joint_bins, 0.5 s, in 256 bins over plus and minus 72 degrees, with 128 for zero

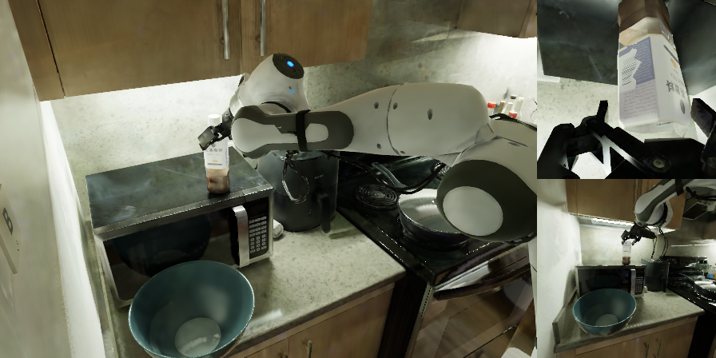R joints 18 21 -12 -86 9 153 -4, 825 107 425, 71 9 -70, -13 99 0, 88. Camera 45 566 827, 67 -55 -50, -63 -77 0

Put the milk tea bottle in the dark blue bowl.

128 128 128 129 128 127 128 254
